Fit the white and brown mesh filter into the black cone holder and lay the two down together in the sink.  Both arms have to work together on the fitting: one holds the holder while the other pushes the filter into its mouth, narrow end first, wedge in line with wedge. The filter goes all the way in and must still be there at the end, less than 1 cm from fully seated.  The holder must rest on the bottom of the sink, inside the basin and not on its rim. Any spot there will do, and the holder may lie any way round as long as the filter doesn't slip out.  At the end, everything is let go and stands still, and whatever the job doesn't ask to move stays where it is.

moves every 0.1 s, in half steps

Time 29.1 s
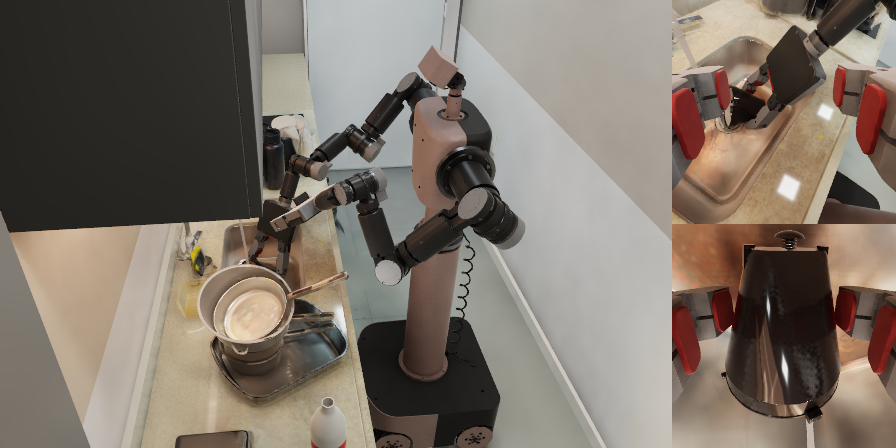C534 R435831652471588463578499437089e513732726 L463753632462561569577480560104e534739548

R500506500
R500506500
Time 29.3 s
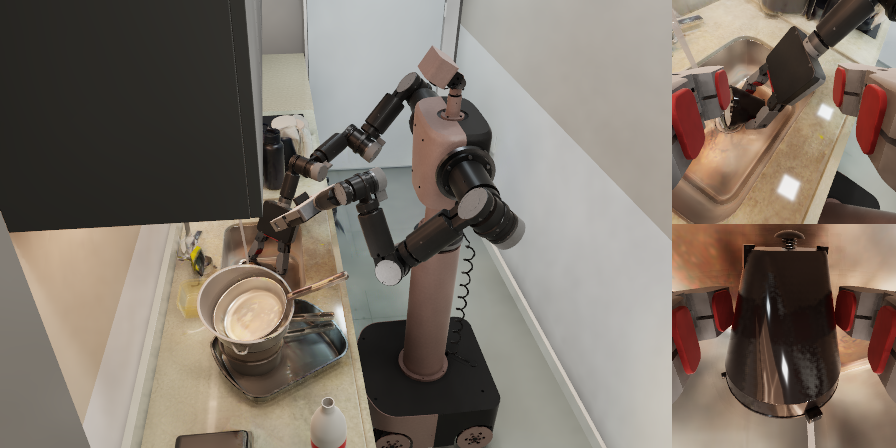C534 R434831652471588463578499437089e513732726 L463753632462561569577480560104e534739548

R500504500
R500504500
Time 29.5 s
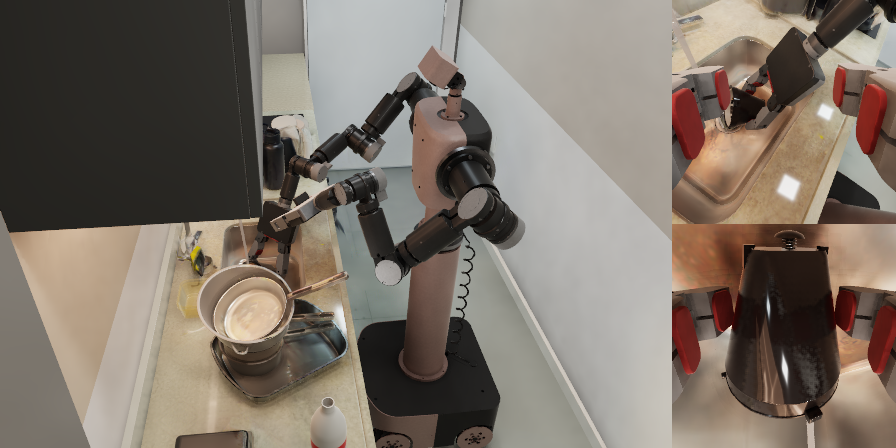C534 R435832652471588463578499437089e513732726 L463753632462561569577480560104e534739548

hold
hold
